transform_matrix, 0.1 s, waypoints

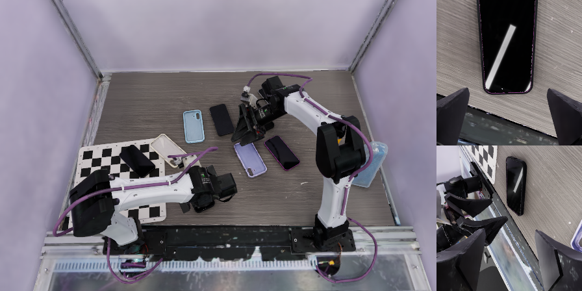R 309 -42 144, -16 83 -53, 21 -49 -85, 60. L 137 89 74, 48 18 -86, 42 -91 5, 89. Camera -162 16 953, 48 1 -87, -1 -100 -2
right matrix: 0.964 0.208 -0.164 0.309 0.248 -0.492 0.834 -0.042 0.093 -0.845 -0.526 0.144; gripper: 0.060
left matrix: 0.773 0.420 0.477 0.137 0.384 -0.906 0.175 0.089 0.506 0.048 -0.861 0.074; gripper: 0.089

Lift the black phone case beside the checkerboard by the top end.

right matrix: 0.965 0.118 -0.236 0.295 0.264 -0.489 0.832 -0.042 -0.017 -0.864 -0.503 0.131
left matrix: 0.745 0.427 0.512 0.142 0.352 -0.904 0.242 0.091 0.566 0.000 -0.824 0.064; gripper: 0.090
